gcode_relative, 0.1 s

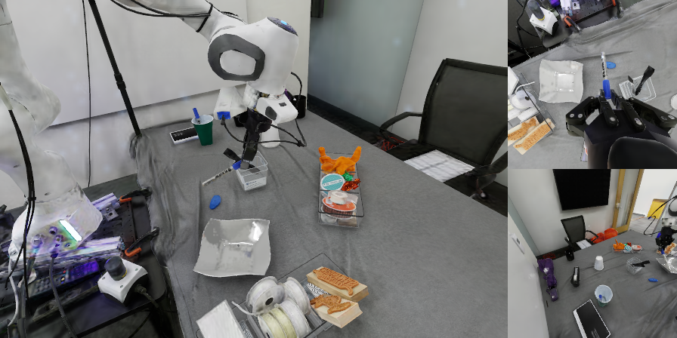R 479 -147 211, -25 20 -95, 47 88 6, 18. Camera 255 -726 608, 32 76 -57, 90 -43 -7

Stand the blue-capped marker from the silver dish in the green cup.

G91 G1 X2.5 Y26.0 Z7.1 A-0.6 B-3.0 C1.6 S0.0
